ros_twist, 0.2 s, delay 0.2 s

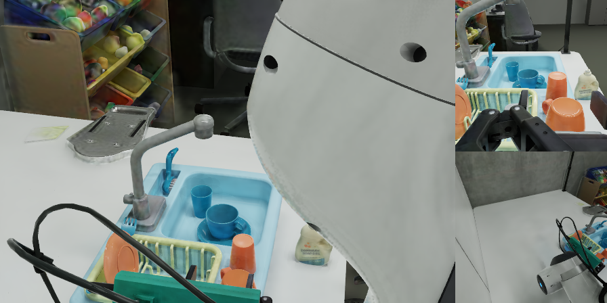R 427 88 182, 5 -98 -18, -100 -4 -4, 69. Camera 322 537 640, 18 -84 -51, -98 -21 0

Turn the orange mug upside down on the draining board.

twist: {linear: {x: 0.001, y: 0.009, z: 0.069}, angular: {x: 0.64, y: 0.02, z: 0.02}}
gripper: {position: 0.088}
